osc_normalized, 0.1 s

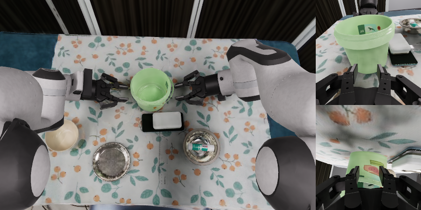R 612 -86 59, -5 89 -46, -99 -11 -11, 38. L 592 125 67, 13 -89 -43, -99 -8 -11, 38. Camera 257 -8 834, 36 0 -93, 4 -100 1

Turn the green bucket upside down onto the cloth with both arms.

[-0.002, 0.026, 0.002, 0.002, -0.002, 0.003, 0.09, 0.001, -0.022, -0.001, 0.000, 0.000, 0.000, 0.11]
